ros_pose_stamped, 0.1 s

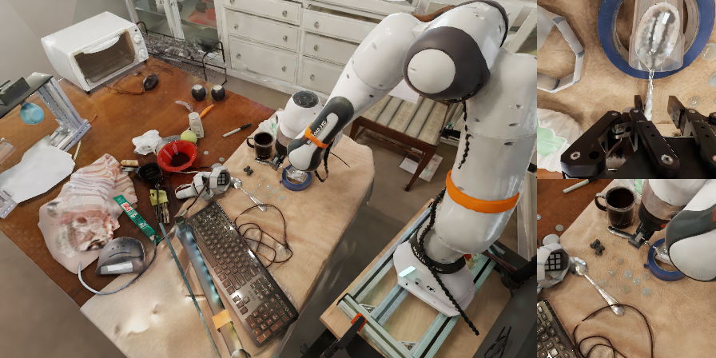R 542 68 53, 24 3 -97, -25 97 -3, 33. Camera 37 560 888, 45 -40 -80, -66 -75 0
pose: {position: {x: 0.5421, y: 0.0678, z: 0.0531}, orientation: {x: -0.128, y: 0.984, z: -0.001, w: 0.123}}
gripper: {position: 0.0330}

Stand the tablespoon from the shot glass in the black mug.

pose: {position: {x: 0.5436, y: 0.0622, z: 0.0429}, orientation: {x: -0.154, y: 0.980, z: -0.008, w: 0.126}}
gripper: {position: 0.0340}
